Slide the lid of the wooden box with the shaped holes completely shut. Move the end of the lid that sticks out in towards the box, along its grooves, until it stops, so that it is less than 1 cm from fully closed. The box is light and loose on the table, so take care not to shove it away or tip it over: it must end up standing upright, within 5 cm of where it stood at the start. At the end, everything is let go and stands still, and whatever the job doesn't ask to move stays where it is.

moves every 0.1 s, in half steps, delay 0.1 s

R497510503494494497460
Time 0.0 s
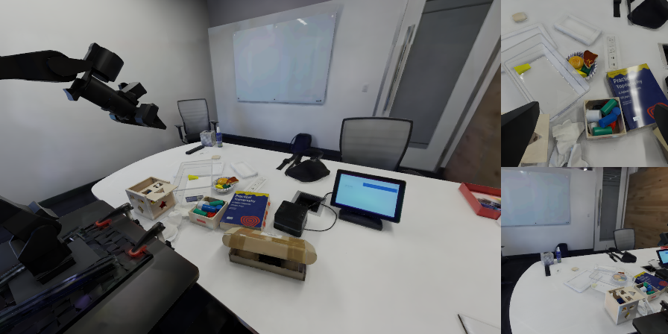C527 R419537393538567563586499449086

R494520508489488497460
R486542517477472494460
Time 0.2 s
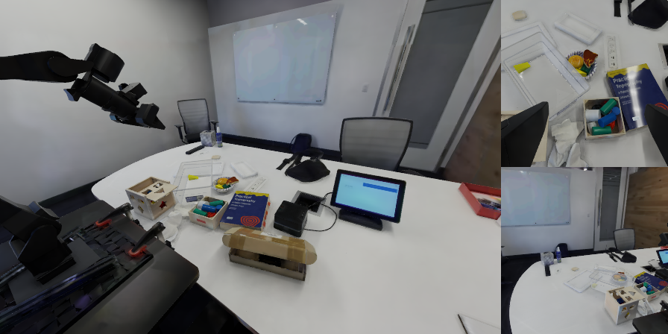C527 R419539394537569562588495452050

R481560524468460493460
R477574528463448491471
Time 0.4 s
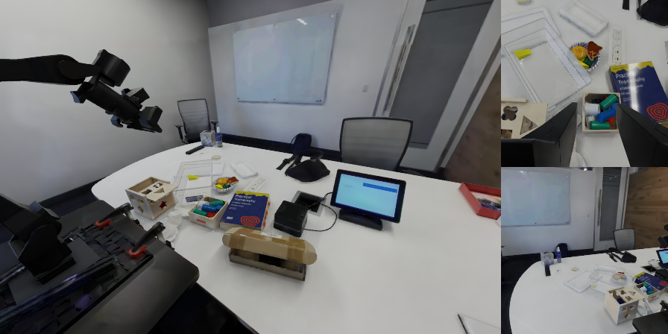C527 R417545396530575559593489465017

R477576528463444491483
R477580528465442493500
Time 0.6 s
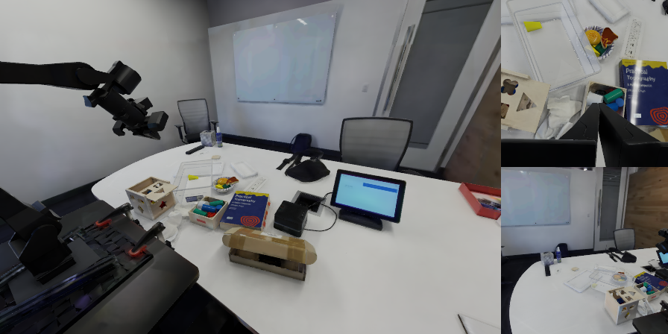C527 R414553399521582553598484486000

R477578528468442495500
R479580527472440497500
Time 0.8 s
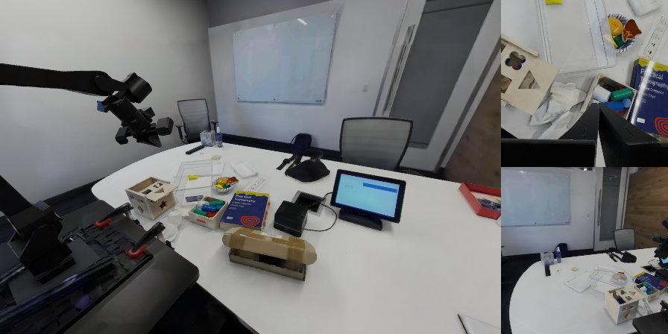C527 R412561401512588547598483508000

R480580525473438498500
R481582524476436501500
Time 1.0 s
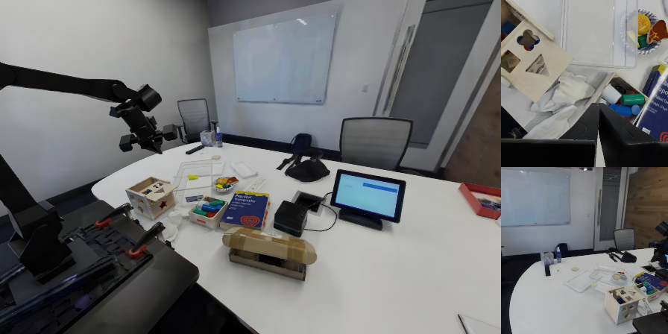C527 R410569404502592540594484530000

R481580524480434503500
R481582521483434506500
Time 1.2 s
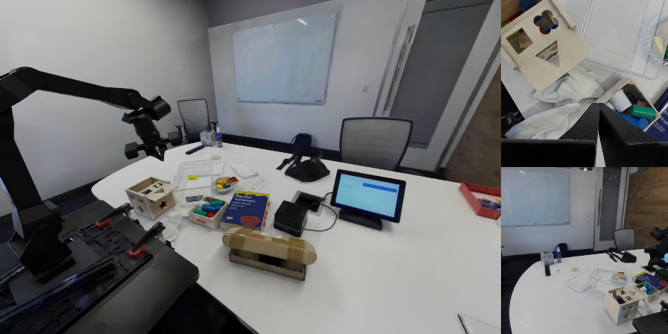C527 R408577406492594532585490552000

R484582518484434507500
R487580515487438510500
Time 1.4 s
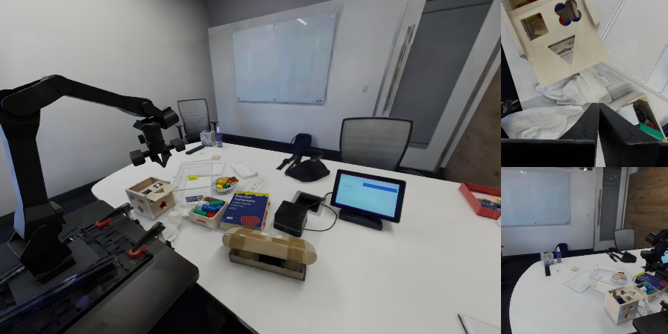C527 R406586407483596524571495570000

R489576514491440511500
R494554511496456510500
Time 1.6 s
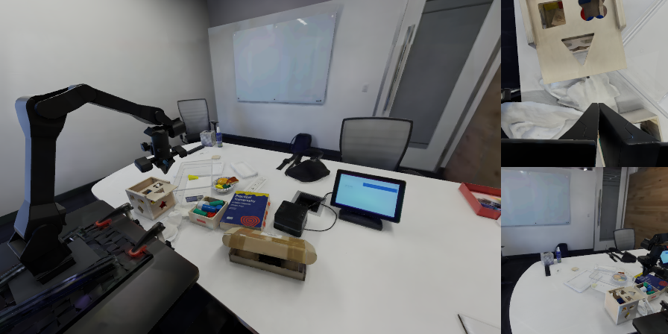C527 R405594409474595516555501584000

R497536506499472507500
R500514503500488503500
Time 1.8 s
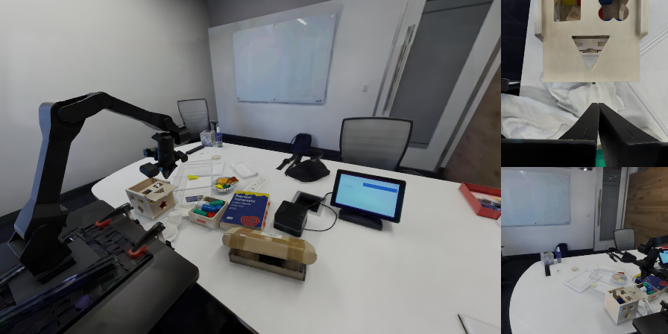C527 R405598409469594512545503589000

hold
hold
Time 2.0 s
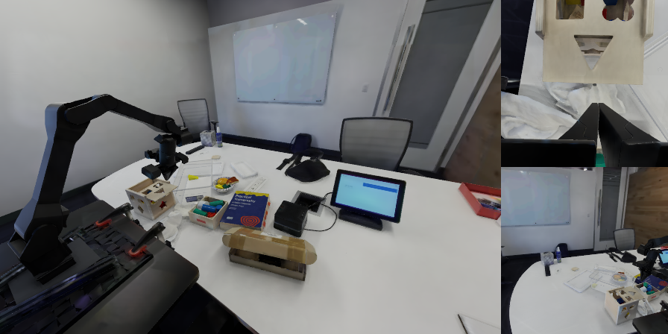C527 R405598409469594511543504590000

hold
hold
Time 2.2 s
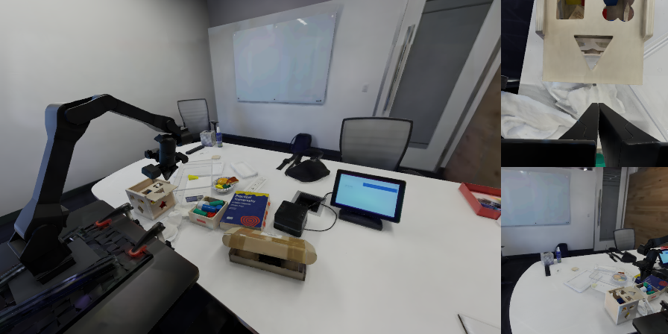C527 R405598409469594511543504590000

R499506499499502499500
R499514499499502496500
R497534497493500487500
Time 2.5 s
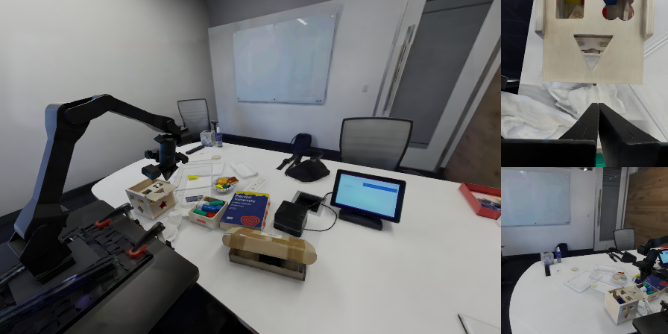C527 R404600409470595511544504590000

R496550499490500482500
R496562499490502479500
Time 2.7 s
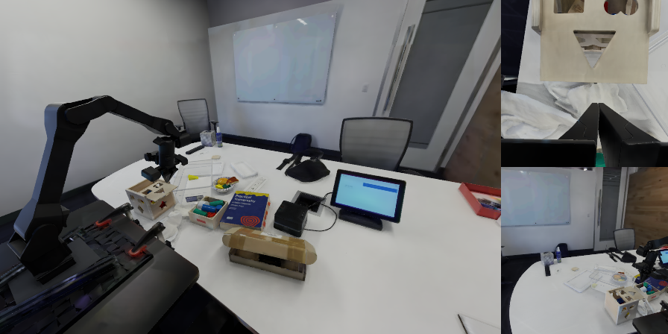C527 R404604409476597508544504590000

R497568497490502482500
R499558499494502489500
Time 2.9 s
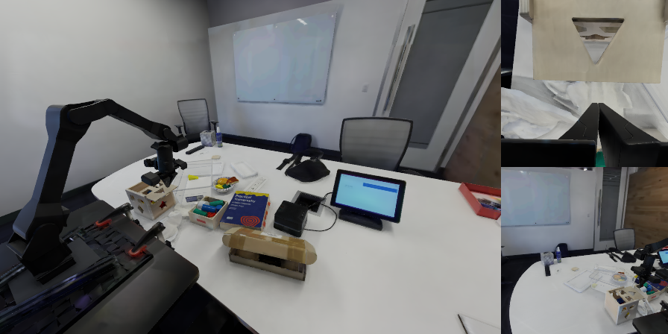C527 R404611409483598505545503589000

R501544499
R499530499
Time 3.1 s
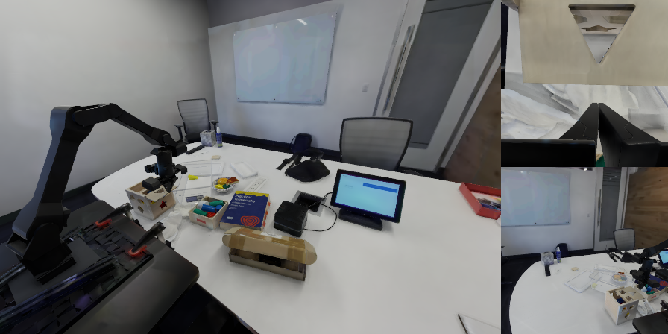C527 R403615408485599504545503589000

R496524501
R490514504
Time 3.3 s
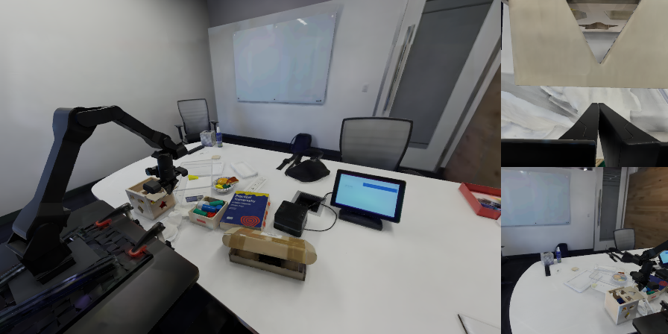C527 R403618408485599504545503589000

R486506508
R482502507
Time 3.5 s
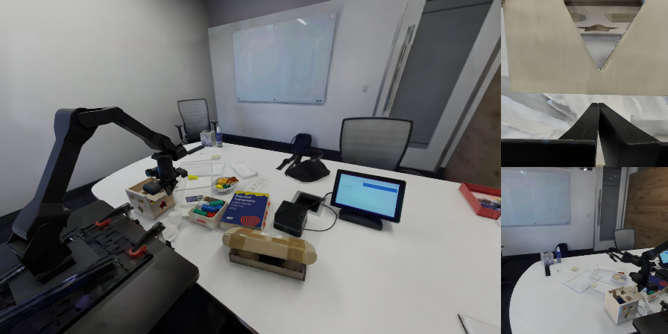C527 R402619409485599504545503589000

R480502508
R476502513
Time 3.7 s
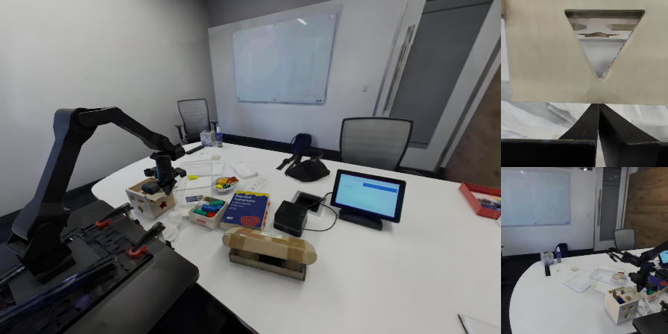C527 R400619410485599504545503589000

R472502514
R469500517
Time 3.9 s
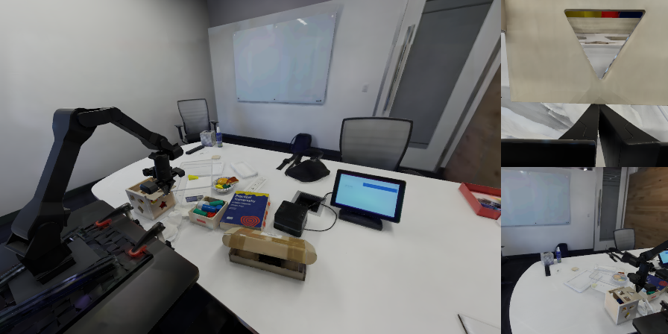C527 R397619411485599504545503589000

R467500515
R469500517
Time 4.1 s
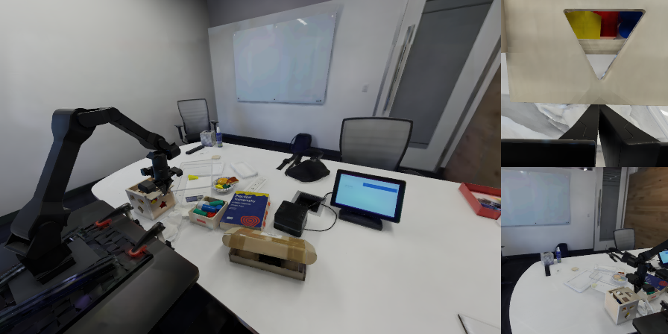C527 R394619413485599504545503589000

R470500515
R476500513
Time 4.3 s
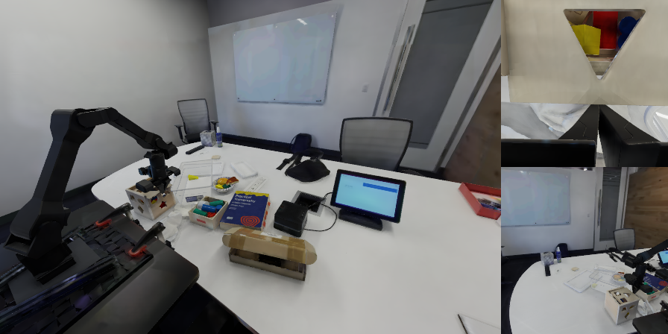C527 R391619414485599504545503589000

R479500510
R484500507
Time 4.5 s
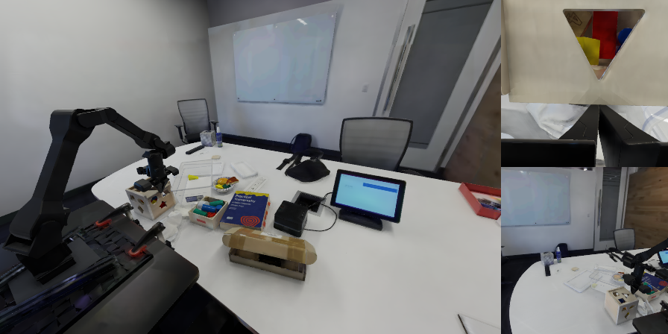C527 R389619415485599504545503589000

R489500506
R494500503
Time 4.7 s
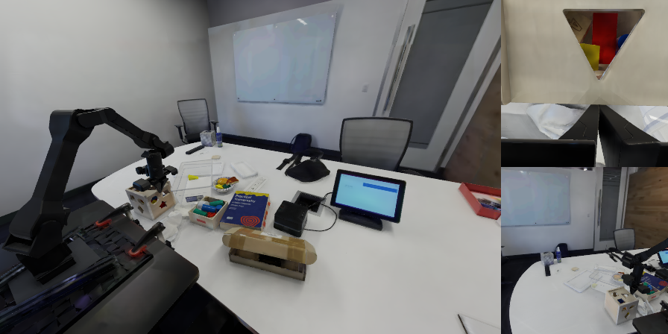C527 R388619416486599504545503589000

hold
hold
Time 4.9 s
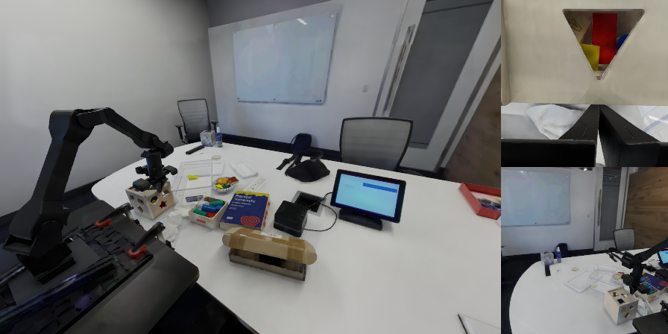C527 R388619416486599504545503589000

hold
R506498497
R513494493
R520472489500498503540
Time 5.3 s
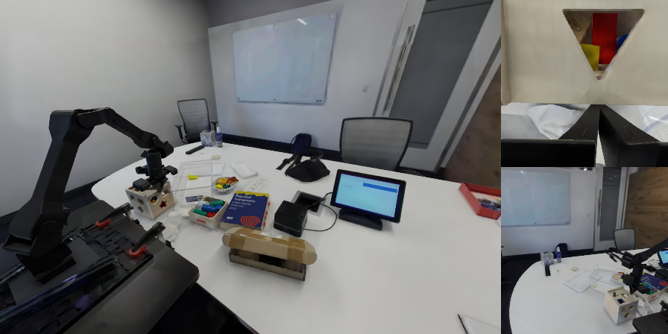C527 R389618416485599504545503589000

R524454487501498504540
R516430493504500507540
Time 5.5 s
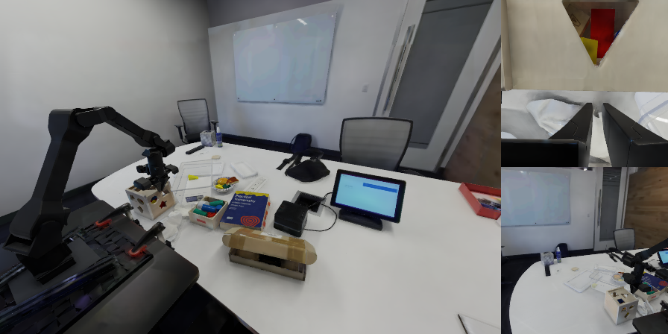C527 R391614415484599504545504589029

R507418499506500511540
R499412501508498514539
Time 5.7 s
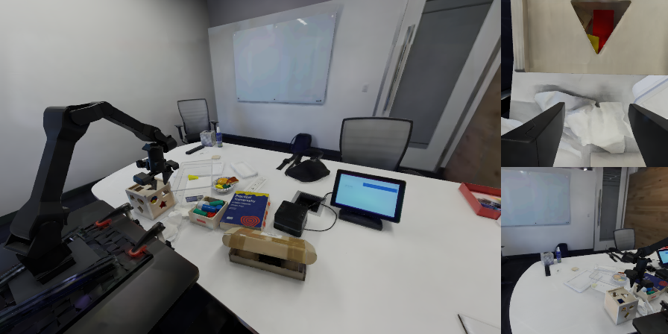C527 R392606415480598507545503589058

R496412501508498517528
R494422503507500513507
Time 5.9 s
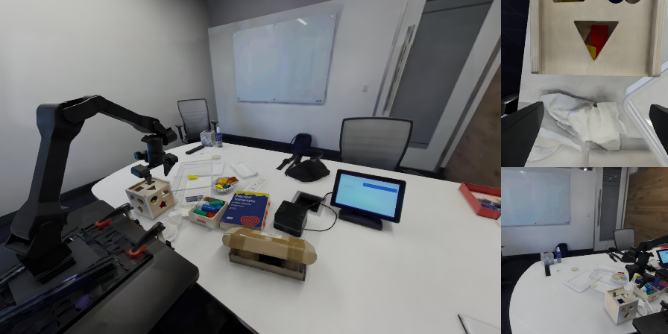C527 R391598415474596509544504590088

R494430503506500511500
R496454501504500507500
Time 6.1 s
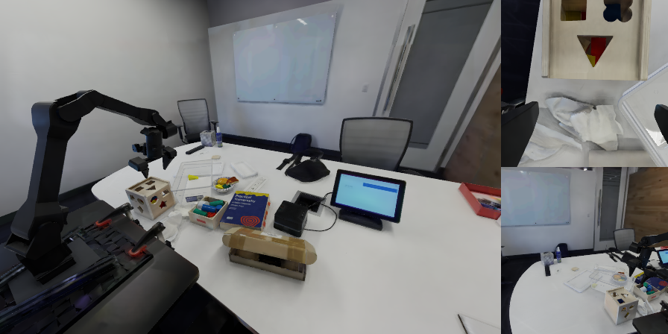C527 R391590416471595511544503590086

R499470501
R499488501
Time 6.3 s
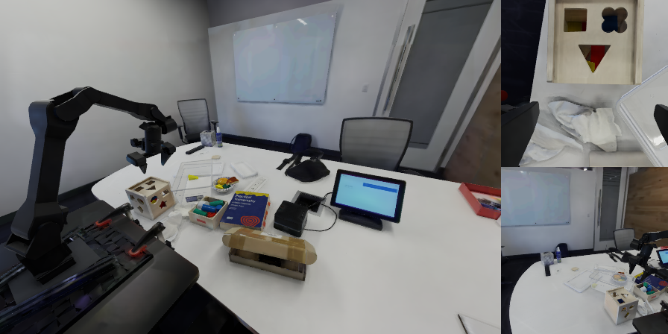C527 R391587416469594512545503589086

R500496500
hold
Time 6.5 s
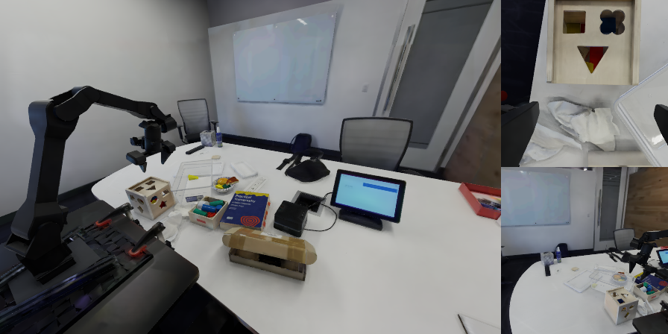C527 R390587416469594512544504590086

hold
hold
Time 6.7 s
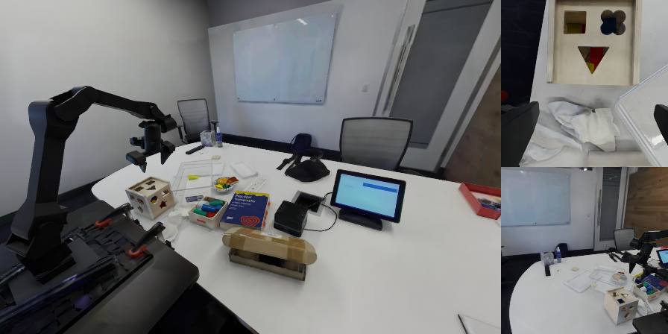C527 R390587416469594511544504590086

hold
hold
